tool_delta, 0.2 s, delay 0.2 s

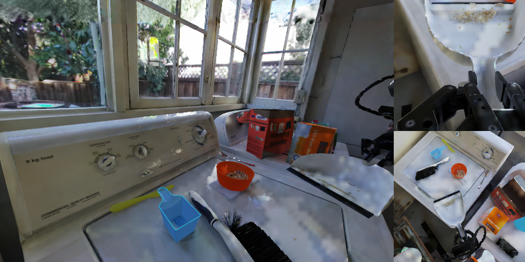R 565 192 448, -76 58 -30, -37 -1 93, 28. Camera 339, 2 27 96, 100 -7 0

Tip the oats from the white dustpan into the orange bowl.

R513505498499504502473
